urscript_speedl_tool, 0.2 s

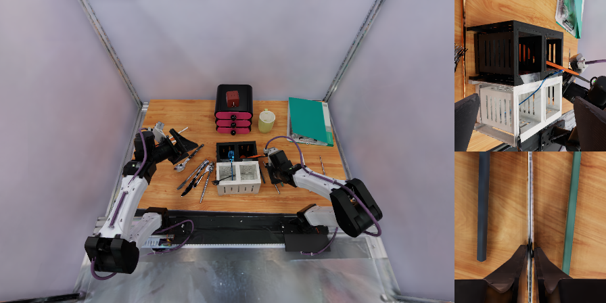R 202 925 407, -16 86 48, 94 -1 34, 5. L -168 708 441, 59 43 69, 58 -81 0, 84. Camera 943, -2 86 52, 100 2 0

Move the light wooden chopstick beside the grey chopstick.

speedl(in_tool([0.005, 0.002, -0.008, 0.00, 0.15, -0.01]), a=5) # right
rq_move(255) # right
speedl(in_tool([0.000, 0.000, 0.000, 0.00, 0.00, 0.00]), a=5) # left
rq_move(0) # left
